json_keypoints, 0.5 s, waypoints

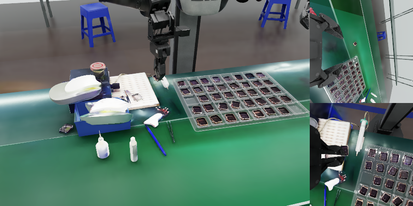R 229 -253 79, 0 0 -100, 97 24 0, 2. L 267 459 247, 76 -28 -59, -36 -93 -2, 92. Camera 1150 -482 650, -78 18 -60, 22 98 0
{"right": {"points": [229.5, -252.9, 199.1, 218.6, -255.8, 79.1, 240.0, -250.5, 79.1]}, "left": {"points": [176.4, 492.3, 318.4, 246.8, 406.6, 245.9, 287.4, 511.3, 248.6]}}

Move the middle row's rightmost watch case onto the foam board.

{"right": {"points": [169.8, -333.6, 180.5, 159.1, -339.3, 60.7, 178.9, -336.1, 60.5]}}
